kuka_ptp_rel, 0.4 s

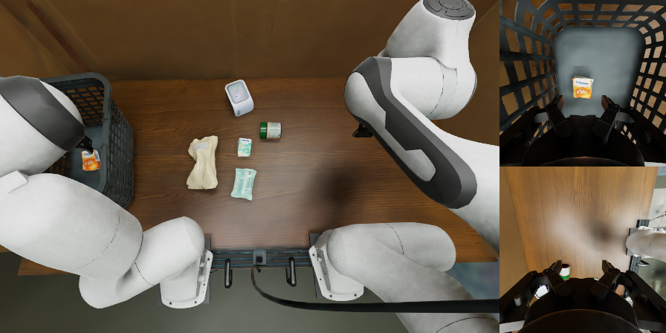R joints 0 -41 0 -153 0 113 46, 335 -260 332, 2 0 -100, -100 2 -2, 85. L joints 25 15 20 -130 -2 141 -7, 362 633 121, -9 0 -100, 13 -99 -2, 78. Camera 7 38 907, 33 -1 -94, -4 -100 0

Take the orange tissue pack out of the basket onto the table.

L: PTP_REL {A1 -0.22, A2 -0.12, A3 0.18, A4 -0.26, A5 -0.11, A6 0.28, A7 -0.14}
